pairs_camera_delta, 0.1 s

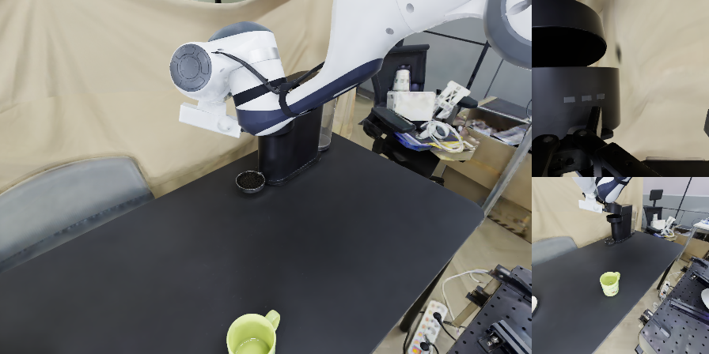R -92 -226 815, 6 -17 98, -96 -27 1, 84. Camera 663, 0 -78 -63

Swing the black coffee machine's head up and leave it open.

position x=+20 y=-60 z=-27 rotation rx=-8.5 ry=-6.2 rz=+4.6
